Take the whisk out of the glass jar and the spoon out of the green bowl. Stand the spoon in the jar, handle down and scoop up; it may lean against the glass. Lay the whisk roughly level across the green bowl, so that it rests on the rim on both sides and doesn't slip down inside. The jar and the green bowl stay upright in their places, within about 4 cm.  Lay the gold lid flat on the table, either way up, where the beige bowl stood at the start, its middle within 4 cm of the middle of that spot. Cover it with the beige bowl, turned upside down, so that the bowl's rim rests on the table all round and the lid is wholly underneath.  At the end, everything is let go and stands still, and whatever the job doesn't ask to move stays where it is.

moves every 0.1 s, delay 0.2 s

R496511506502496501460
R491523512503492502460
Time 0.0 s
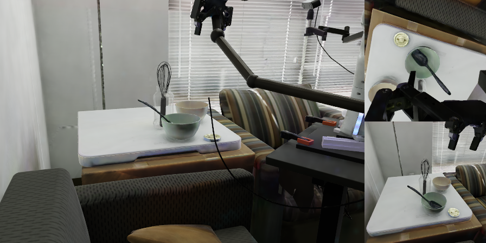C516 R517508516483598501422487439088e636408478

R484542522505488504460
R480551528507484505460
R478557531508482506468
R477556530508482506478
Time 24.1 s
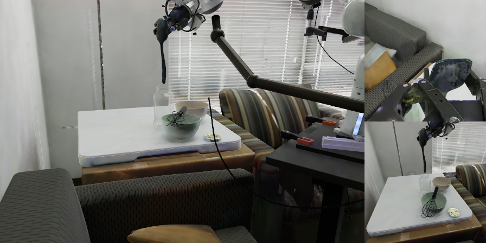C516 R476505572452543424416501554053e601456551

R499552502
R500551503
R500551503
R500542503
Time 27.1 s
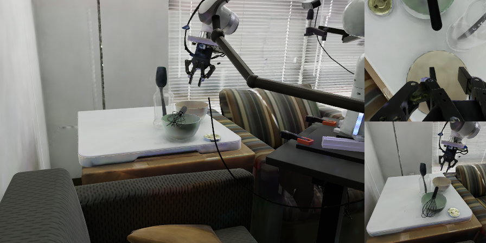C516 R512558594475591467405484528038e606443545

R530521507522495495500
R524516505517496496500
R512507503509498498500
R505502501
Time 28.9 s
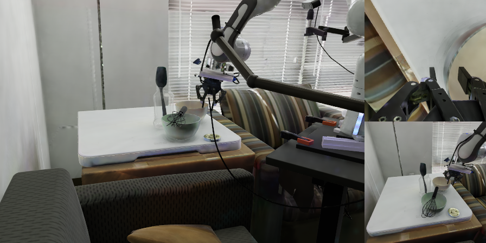C516 R525585598484599502402484512036e600443542

R499501500500500500476
R499501500500500500486
hold
hold
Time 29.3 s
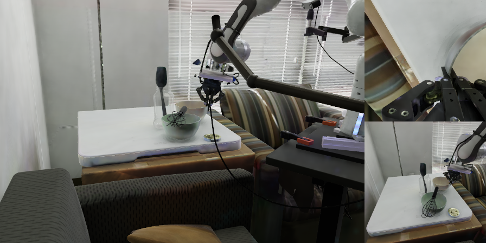C516 R525586598485599501402484512004e599444542

hold
R499491504500501500496
R498481506500503500496
R492480526500513500496
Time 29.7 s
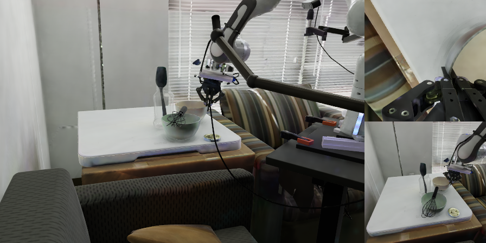C516 R525586599484599502402484512004e599444542

R487486542500522500496
R482498554500524499496
R481502554500525499496
R487508536500516499496
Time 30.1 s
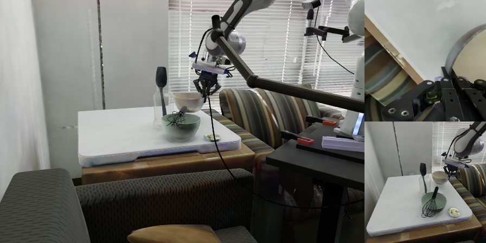C516 R521579611485599505407484534004e597446542

R494515517500506500496
R499516502
R500510503
R500503501500500500528
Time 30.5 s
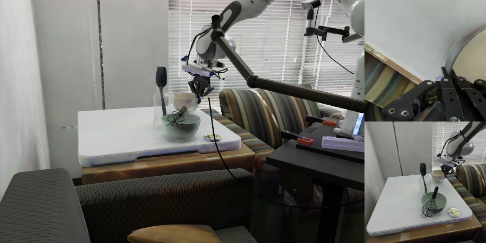C516 R516584623487599508416485552004e591456545

R499501501500500500528
R500500500500500500525
R500500500500500500516
R501500500500500500506
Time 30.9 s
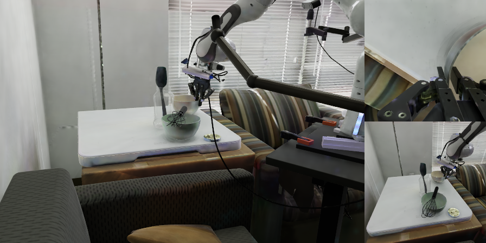C516 R516586624487599508416484552021e591458545

hold
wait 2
R502487498
R503475497
R506468482499504499540
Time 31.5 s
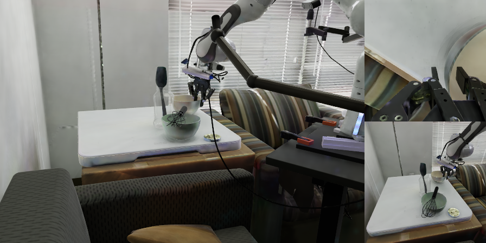C516 R516586624487599508416484552032e591457545

R508473468498508499540
R508491448498513499540
R507504438497516499540
R508511433497517499533
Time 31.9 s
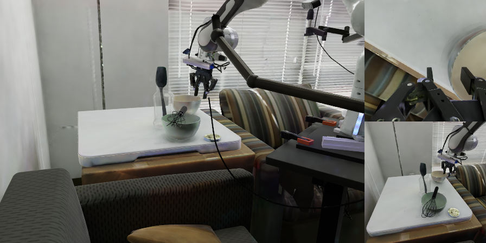C516 R518575614488599507421486560050e592446538

R507508435498518499524
R508506436498518499514
R507507435497517499505
R507508435497517499500
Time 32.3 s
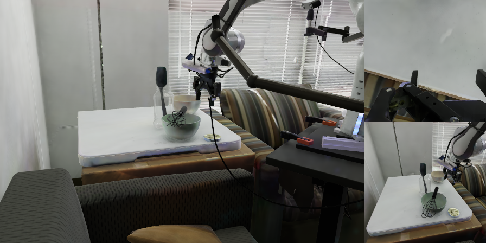C516 R522578587491600505439491579085e590436526

R508507436497518499500
R507507435497518499500
R506507436497517499500
R505506449498514499500
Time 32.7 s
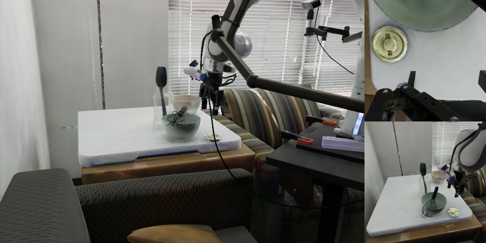C516 R525582559494600502462496592088e589430514

R504504460498511499500
R503502482499505500500
R501500496
R501499503
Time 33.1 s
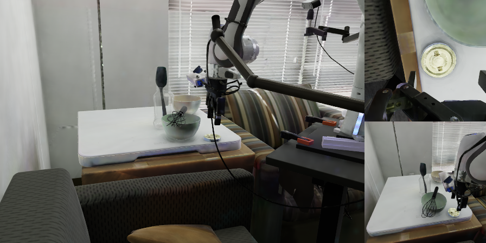C516 R527584539496600499480500598088e587428506

R500500500
R499500498
hold
hold
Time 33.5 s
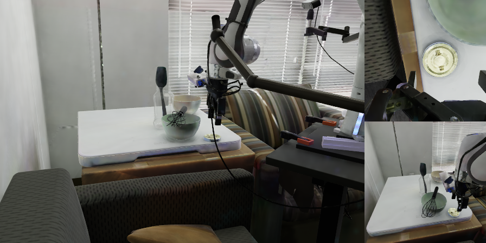C516 R527584539495600499480500598088e587428505

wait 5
R499514500
R498527499
R497535500
R496530501
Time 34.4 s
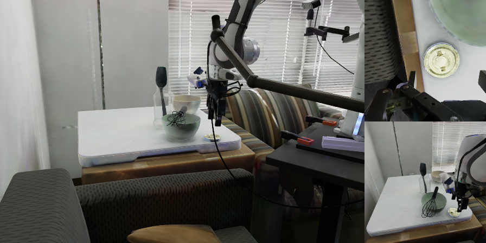C516 R527587539496600499480500598088e586429506

R497517501
R498511501
R499507500500500500460
R499504500500500500460
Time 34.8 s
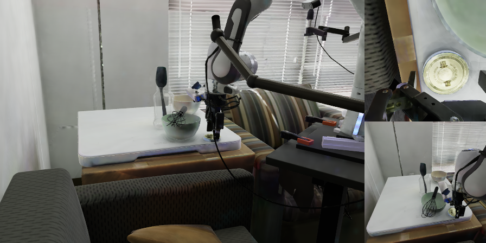C516 R526598539496600499480500598088e579437510

R499502501500500500460
R500501500500500500460
R500501500500500500460
R500501500500500500460
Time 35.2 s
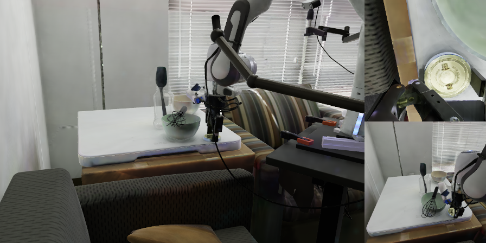C516 R526599539496600499480500598065e579438510

R510492502500500500460
R520484504
R523464512501493500490
R517452519501485501490
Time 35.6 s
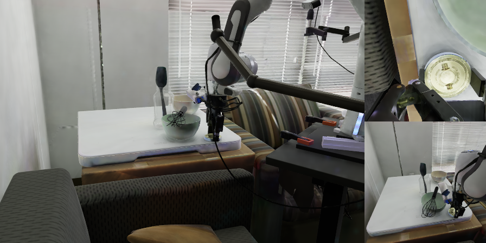C516 R528597539496600499480501598065e581436510

R502446526500478500490
R492448532499473499490
R482462541499471499490
R480475546500471499490
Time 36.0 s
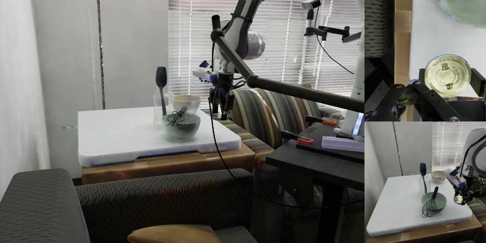C516 R532578548495600499455499589065e593425510

R478490554500471500490
R474497556500471500490
R473505557499471500490
R475511555499471499490
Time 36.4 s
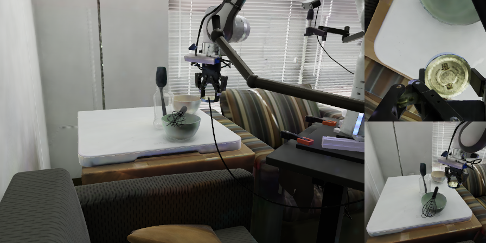C516 R523568568497600497421499561065e596427517

R477524548500471499490
R479533544500471500490
R483547535500472500490
R486552531500473500490
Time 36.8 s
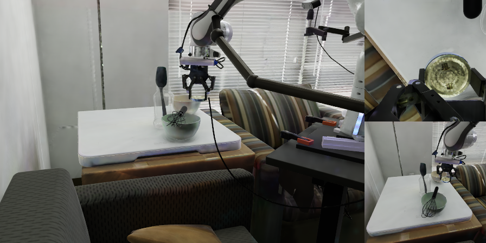C516 R513575590499600496402500520065e589442531

R490544519500483500490
R493532509500492500490
R497515503500497499490
R499510501
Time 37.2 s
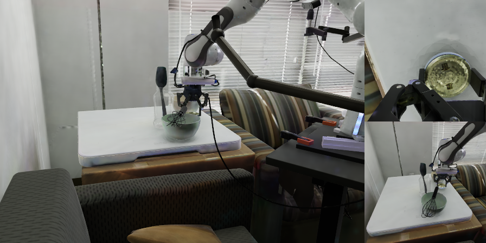C516 R509595600500600495401500489065e584461541

R500505501500500500521
R500503501501500500521
R500500501501500500521
R500501500501500500513
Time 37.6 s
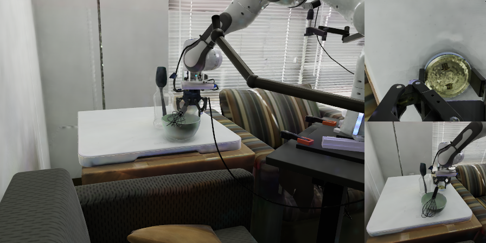C516 R508599600501600494401500487069e583466542

hold
hold
hold
hold
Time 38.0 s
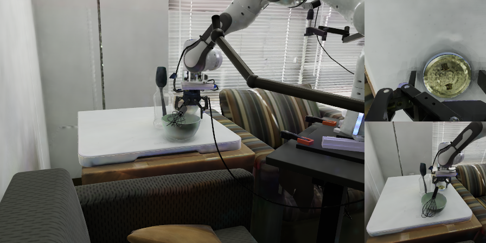C516 R508599600500600495401500487086e583465542

R500487501
R501475502
R504456506500502501460
R506447510500505502460
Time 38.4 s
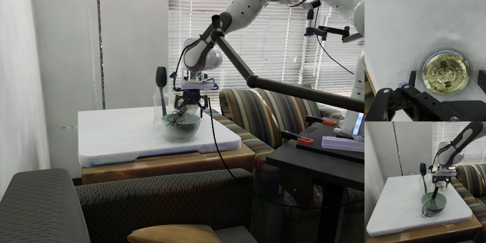C516 R508596601500600496401500487086e583463541

R513452523501508505460
R518462532501511507466
R524481545501512508476
R524489551502511507486
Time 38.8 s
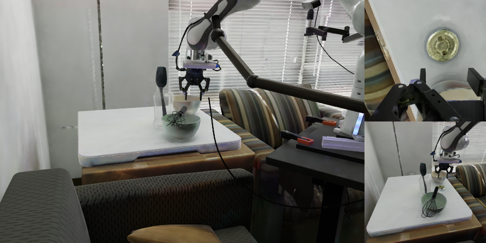C516 R511576609495600498400495497057e589452540

R518492542502509506500
R512492532501507505500
R504495514500503502500
R500498504
